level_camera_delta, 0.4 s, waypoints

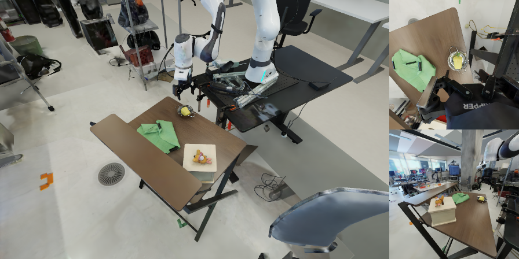R -51 758 904, 1 100 0, 84 -1 55, 88. Camera 895, 0 76 65, 100 0 0

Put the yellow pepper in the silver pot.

R499502499499500500501
